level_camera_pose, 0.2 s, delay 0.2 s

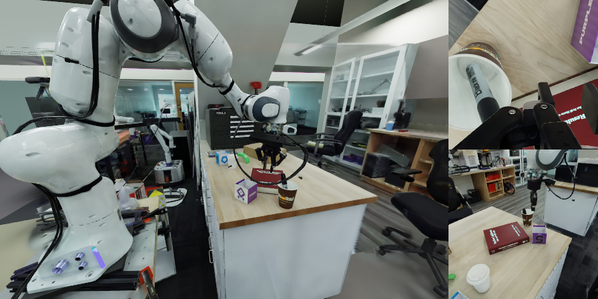R 195 280 627, -4 100 6, -78 -7 62, 29. Camera 455, -1 28 96, 100 2 0
R549570407496600506422493562029

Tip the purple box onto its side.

R536578407479596520430471566030
